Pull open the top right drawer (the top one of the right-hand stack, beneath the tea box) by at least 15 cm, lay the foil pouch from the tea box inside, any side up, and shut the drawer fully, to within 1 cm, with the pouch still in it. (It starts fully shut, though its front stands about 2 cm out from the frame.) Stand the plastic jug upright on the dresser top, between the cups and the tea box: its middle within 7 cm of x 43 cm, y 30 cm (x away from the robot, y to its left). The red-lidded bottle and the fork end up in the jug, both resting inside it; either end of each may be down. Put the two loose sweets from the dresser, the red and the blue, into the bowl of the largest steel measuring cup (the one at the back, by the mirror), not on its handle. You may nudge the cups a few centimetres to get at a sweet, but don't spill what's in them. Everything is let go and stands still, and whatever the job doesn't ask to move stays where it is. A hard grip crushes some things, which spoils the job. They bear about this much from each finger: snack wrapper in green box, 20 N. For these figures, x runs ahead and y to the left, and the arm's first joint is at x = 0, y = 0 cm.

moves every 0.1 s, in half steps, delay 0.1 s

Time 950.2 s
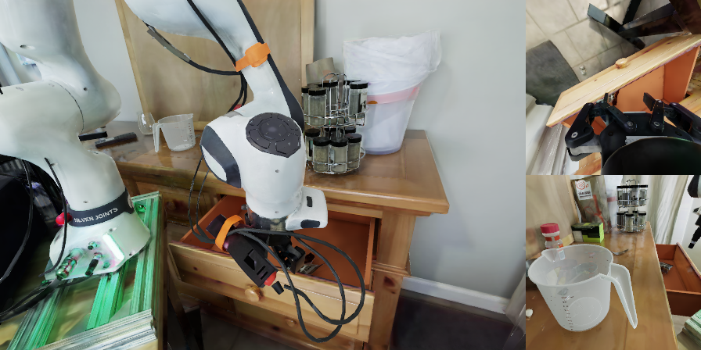C527 R496608360494593537433468568078e441449363

R454512446533482491500
R473514460527486492500
R481544469528486494500
R487568482531484495500
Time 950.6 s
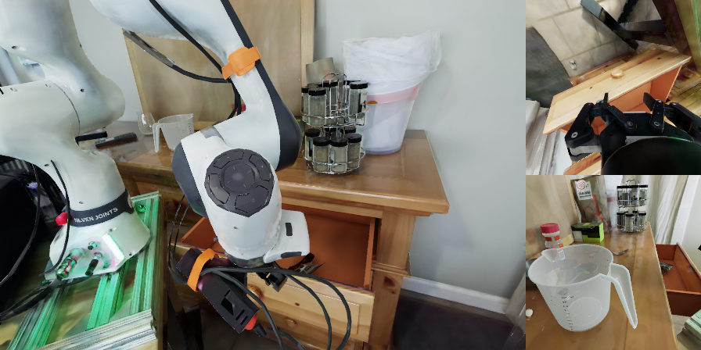C527 R486607352493586550427461557078e439450356

R495570489527484497500
R496586495527484497500
R499596498529486496500
R503590503526488495500
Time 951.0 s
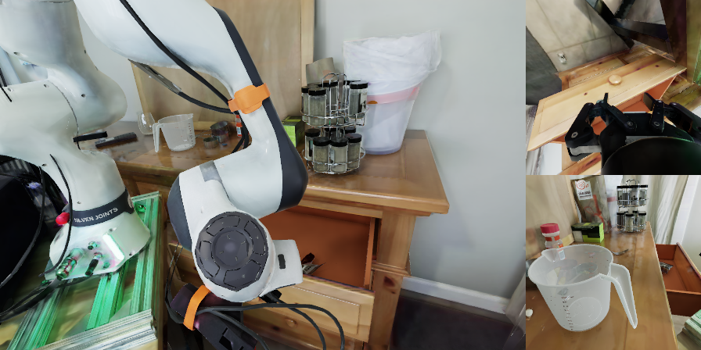C527 R481616351490579561422456544078e446457348

R511580515521490497500
R518568525516492497500
R526548539512496497500
R530534548507498497500
